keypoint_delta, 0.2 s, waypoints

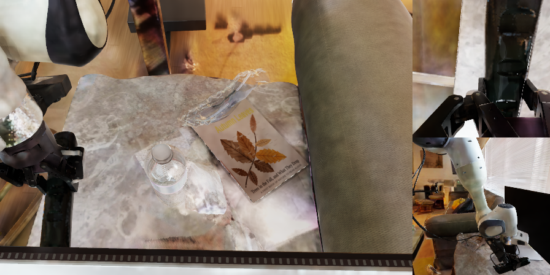R -260 513 169, 1 98 -18, 99 1 13, 47. Camera 575, 0 89 46, 100 0 0

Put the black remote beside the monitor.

R471510457550500497469499493
